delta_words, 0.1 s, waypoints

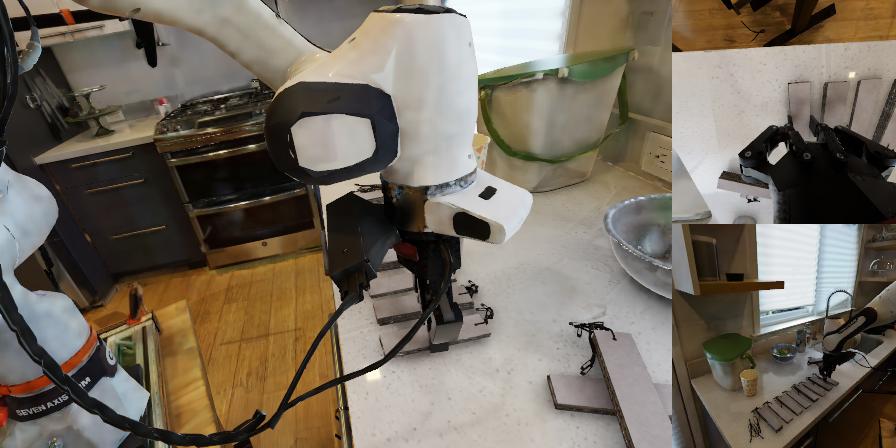R 63 351 319, 1 100 0, -3 0 100, 35. Camera 369, -8 49 87, 99 17 0

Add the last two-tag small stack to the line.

R down 1 tipaway 0 open 13
